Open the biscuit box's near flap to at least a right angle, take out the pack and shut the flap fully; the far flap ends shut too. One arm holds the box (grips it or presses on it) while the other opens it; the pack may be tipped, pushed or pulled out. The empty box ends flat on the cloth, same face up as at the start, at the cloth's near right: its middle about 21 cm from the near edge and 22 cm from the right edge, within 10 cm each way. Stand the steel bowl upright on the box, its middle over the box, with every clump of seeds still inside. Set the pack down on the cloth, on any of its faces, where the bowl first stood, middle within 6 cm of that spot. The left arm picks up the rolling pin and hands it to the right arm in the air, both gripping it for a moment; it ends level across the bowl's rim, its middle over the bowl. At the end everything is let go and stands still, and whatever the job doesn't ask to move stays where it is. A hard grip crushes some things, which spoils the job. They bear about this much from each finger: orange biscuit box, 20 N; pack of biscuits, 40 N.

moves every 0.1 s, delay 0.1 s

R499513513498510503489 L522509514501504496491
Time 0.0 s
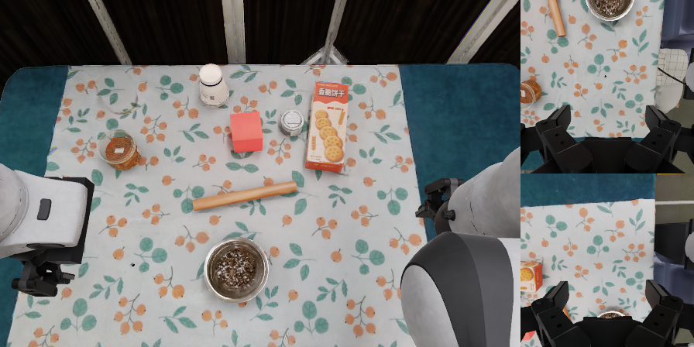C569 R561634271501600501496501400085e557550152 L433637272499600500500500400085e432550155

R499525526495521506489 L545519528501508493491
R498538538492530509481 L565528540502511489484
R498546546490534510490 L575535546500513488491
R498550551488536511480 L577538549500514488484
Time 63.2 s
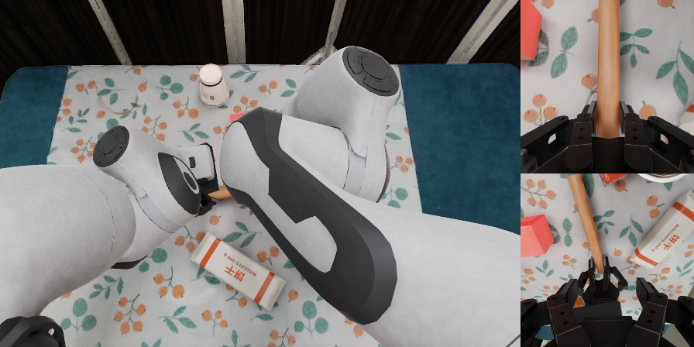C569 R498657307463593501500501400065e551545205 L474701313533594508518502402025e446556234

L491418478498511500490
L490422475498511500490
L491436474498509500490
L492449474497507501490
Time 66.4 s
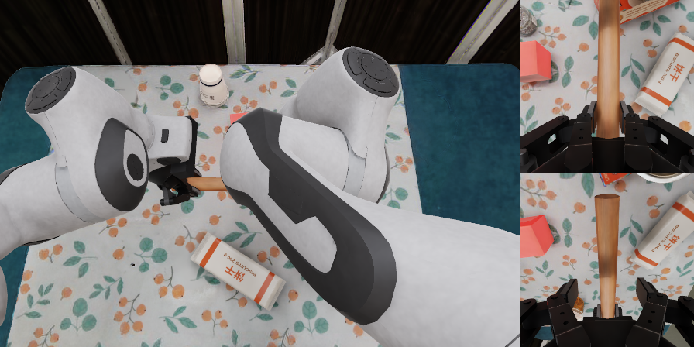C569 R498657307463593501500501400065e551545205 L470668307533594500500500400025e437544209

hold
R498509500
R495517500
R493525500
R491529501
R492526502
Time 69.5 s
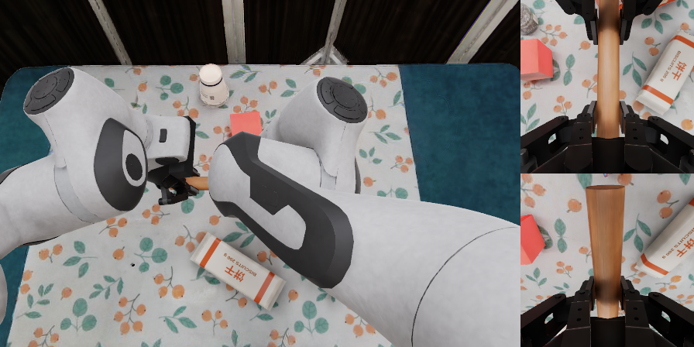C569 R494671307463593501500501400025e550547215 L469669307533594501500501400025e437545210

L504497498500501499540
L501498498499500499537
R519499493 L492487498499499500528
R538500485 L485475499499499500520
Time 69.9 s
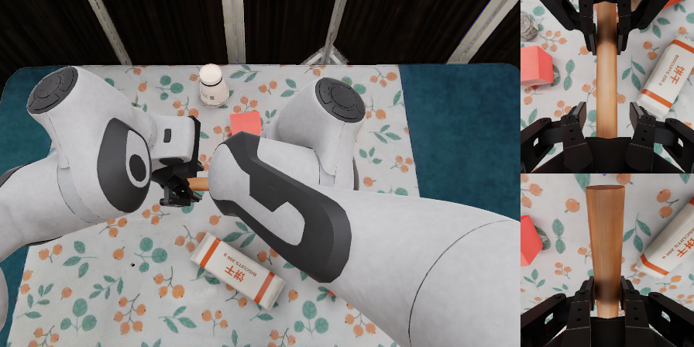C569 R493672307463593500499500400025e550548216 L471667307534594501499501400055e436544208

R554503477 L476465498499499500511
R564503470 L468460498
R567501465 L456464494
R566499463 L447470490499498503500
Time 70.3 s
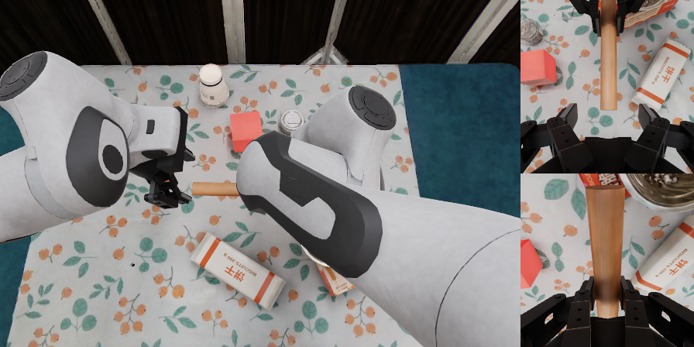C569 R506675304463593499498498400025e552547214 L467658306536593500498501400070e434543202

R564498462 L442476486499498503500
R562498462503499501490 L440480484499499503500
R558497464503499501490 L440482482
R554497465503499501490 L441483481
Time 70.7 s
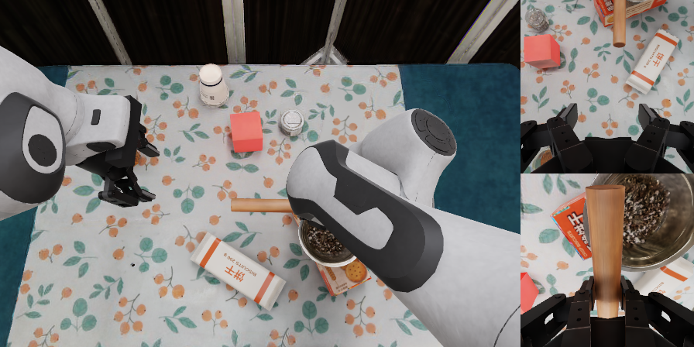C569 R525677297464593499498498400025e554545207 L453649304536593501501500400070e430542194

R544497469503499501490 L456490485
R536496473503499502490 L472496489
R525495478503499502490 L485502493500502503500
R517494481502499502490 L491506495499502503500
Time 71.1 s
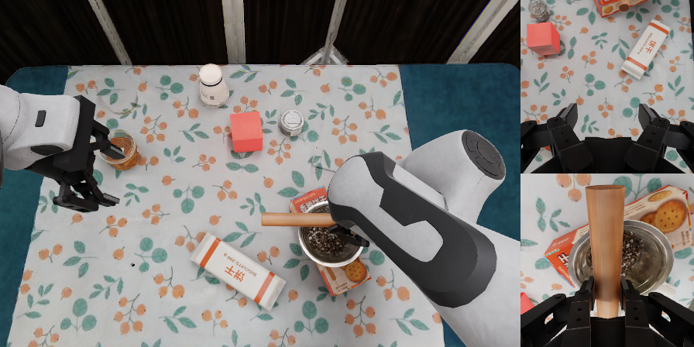C569 R538679291464593499499498400025e555544203 L442644300536593501501501400070e428542189

R508504487502499502490 L491506497499502503500
R503515492502499502490 L491506497499502503500
R501517493503500502490 L492505499
R501518495503500501490 L494503500
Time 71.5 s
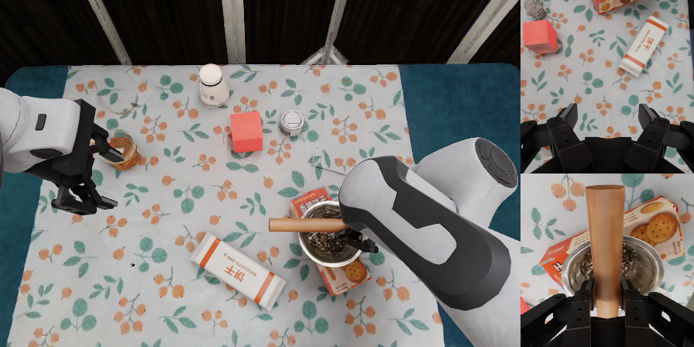C569 R541680289464593499499498400025e556544202 L441645299535594500500500400070e428542188

R501516496 L495502501
R500513497 L496502501
R500508497503500501490 L497501501
R500507497503499501490 L499501501
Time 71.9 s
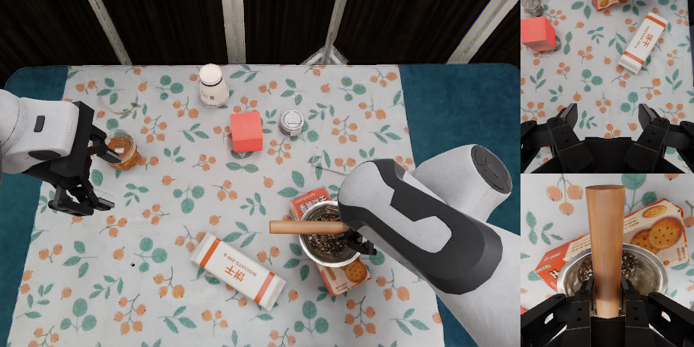C569 R541684288463593499499498400025e557544205 L440646299534594500499500400070e428542188

R500507496503499501514
R500507496502499501505
R500507496502500501520
R500506496502500500514 L501499502
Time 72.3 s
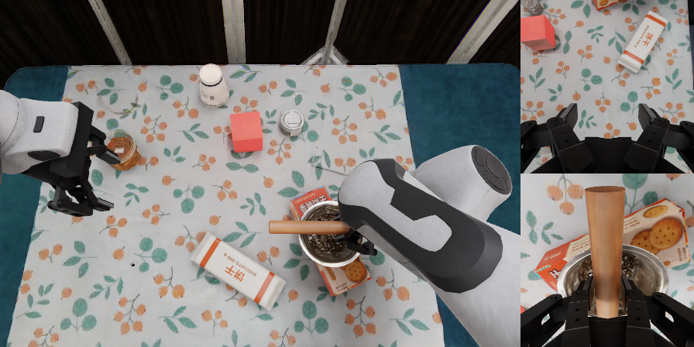C569 R541684288463593499499498400031e557544206 L440646299534594500499500400070e428542189

R500503496502500500528 L501499502
R501500497502500500519 L501499502
R501496498502500500515 L501499502
R502494499501500500511 L501499502
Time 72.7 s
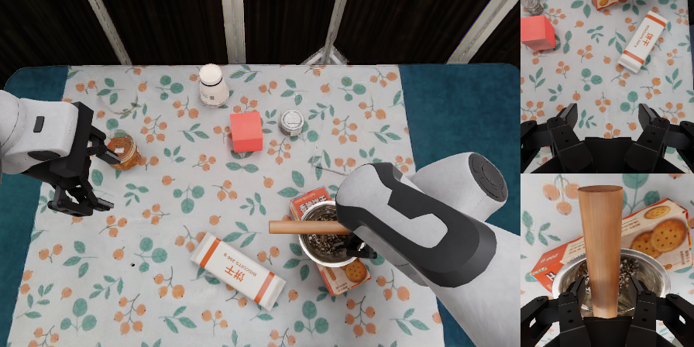C569 R541686288462593500499500400053e557545207 L440646299534594500499500400070e428542189

R501482498
R501471497
R502460495
R503452493
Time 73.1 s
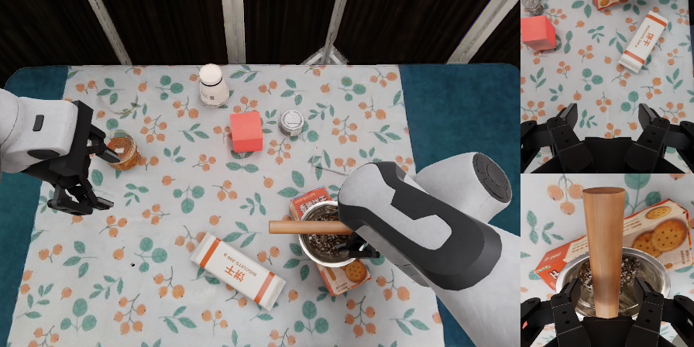C569 R541684288462592501499501400060e556544204 L440646300533594500499500400070e428542189

R513445492
R522441491
R531438492498501498500
R537436493498501498500
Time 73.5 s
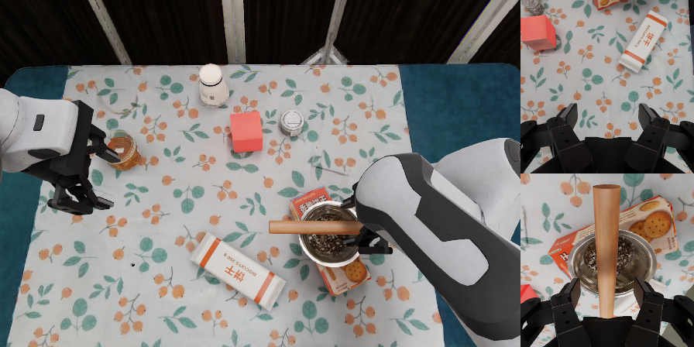C569 R543671288461592502500502400060e555543193 L440646300533594500499500400070e428542189

R529452494498502498500
R519469494497502498500
R510485493496501497500
R505494492495501497500
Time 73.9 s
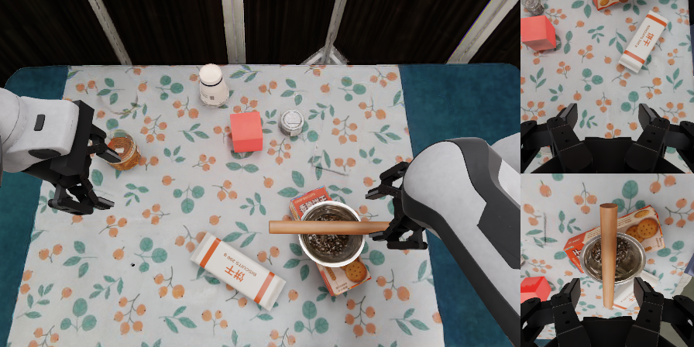C569 R550658288460592504500505400060e554542184 L440646300533594500499500400070e428542189

R505496493495501497500
R505496494496501498500
R504495496497501498500
R503495499
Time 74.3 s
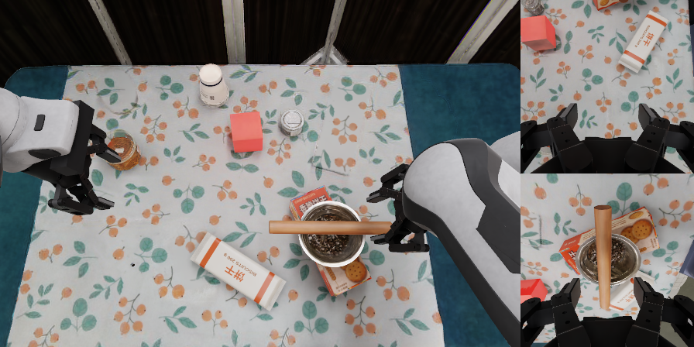C569 R551658287461592502500502400060e554542183 L440646300533594500499500400070e428542189

R502496500
R501498500
hold
hold
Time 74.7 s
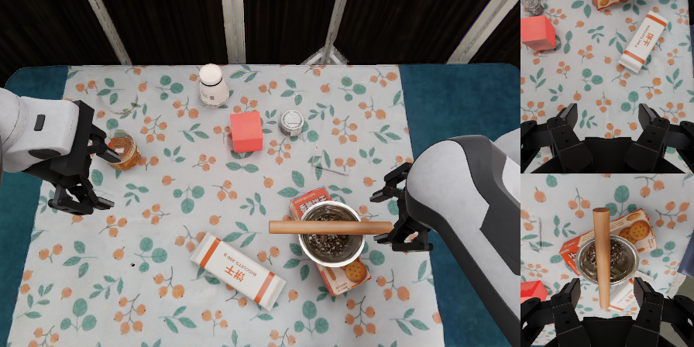C569 R552657287463593501499500400060e553542183 L440646300533594500499500400070e428542189

hold
hold
hold
hold
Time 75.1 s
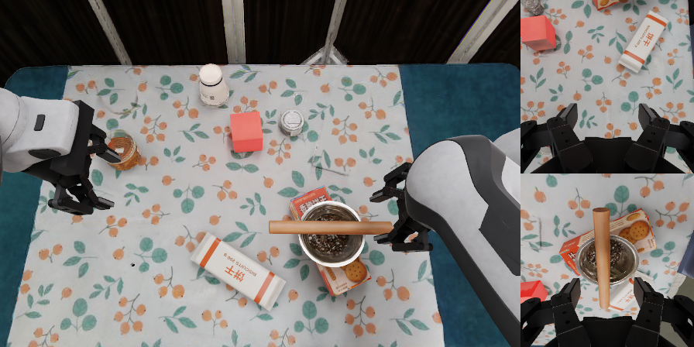C569 R552657287463593501499500400060e553542183 L440646300533594500499500400070e428542189

hold
hold
hold
hold
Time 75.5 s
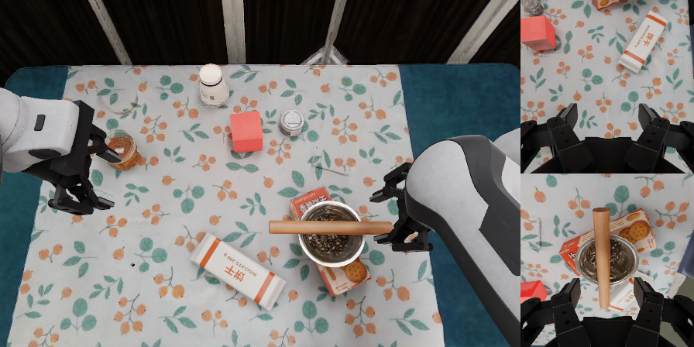C569 R552657287463593501499500400060e553542183 L440646300533594500499500400070e428542189

hold
hold
hold
hold
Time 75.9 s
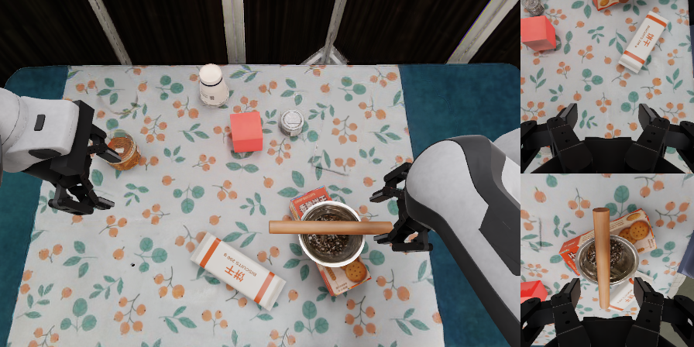C569 R552657287463593501499500400060e553542183 L440646300534594500499500400070e428542189

done
